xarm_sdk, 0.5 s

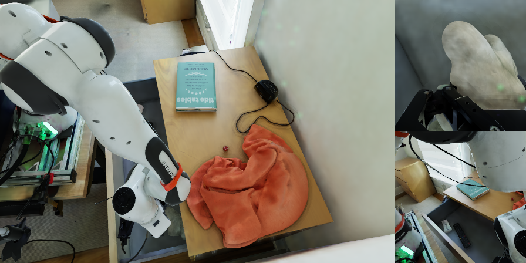R 384 -366 -158, 22 1 -97, 9 100 4, 70. Camera 479 -539 843, 4 47 -88, 100 -6 1
arm.set_servo_cartesian([384.2, -365.9, -158.3, 177.9, 12.8, 174.2])
arm.set_gripper_position(669)

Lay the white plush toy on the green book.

arm.set_servo_cartesian([332.5, -349.7, -114.4, 178.7, 5.3, 150.8])
arm.set_gripper_position(279)
